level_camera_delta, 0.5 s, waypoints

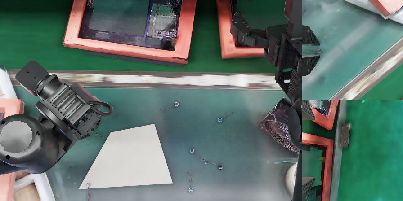R 234 711 429, -10 56 82, 99 0 13, 108. L -141 841 209, 1 100 0, 66 -1 75, 20. Camera 869, 0 95 31, 100 0 0

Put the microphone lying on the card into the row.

L497511506500499501501
